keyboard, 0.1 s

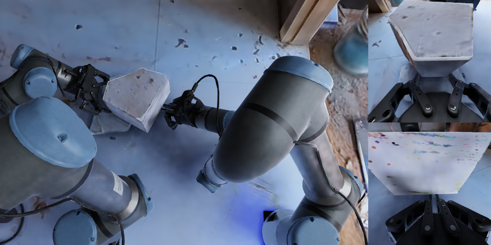R -81 942 335, -74 56 37, 46 1 89, 12. L -258 914 354, 64 75 -13, -19 -1 -98, 83. Camera 973, -1 96 29, 100 1 0

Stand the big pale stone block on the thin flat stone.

R> a2 s1 L> a2 s1 x9
